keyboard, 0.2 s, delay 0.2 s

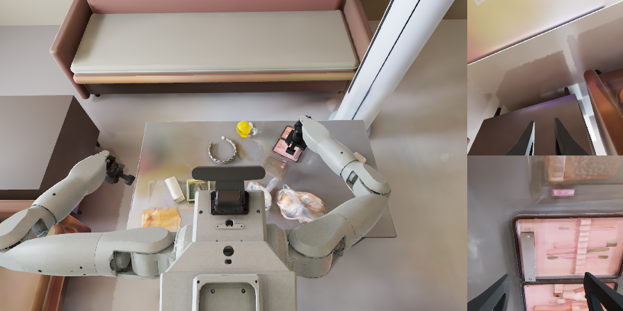R 311 1299 803, -1 100 0, -85 -1 53, 63. L -575 1230 589, -15 99 7, -38 0 -92, 18. Camera 1382, -1 86 50, 100 1 0

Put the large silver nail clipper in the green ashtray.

R> f10 w1 L> x1
